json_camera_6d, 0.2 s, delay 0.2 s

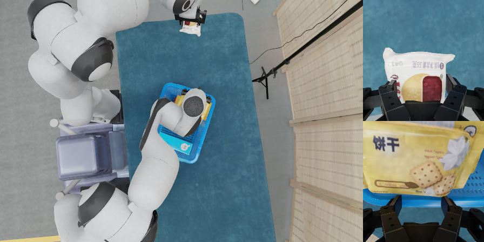R 75 -130 1033, 10 -25 96, -95 -31 2, 60. L 40 -447 988, 3 18 98, -99 -16 5, 66. Camera 1136, 0 -9 -100
{"right": {"position": [0.075, -0.130, 1.033], "rotation": [-0.289, 0.919, 0.270, -0.952, -0.306, 0.024], "gripper": 0.060}, "left": {"position": [0.040, -0.447, 0.988], "rotation": [-0.166, 0.972, -0.170, -0.986, -0.159, 0.054], "gripper": 0.066}}

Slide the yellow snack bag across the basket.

{"right": {"position": [0.049, -0.093, 1.031], "rotation": [-0.295, 0.920, 0.258, -0.950, -0.312, 0.027], "gripper": 0.060}, "left": {"position": [0.040, -0.447, 0.988], "rotation": [-0.165, 0.972, -0.169, -0.986, -0.158, 0.054], "gripper": 0.066}}
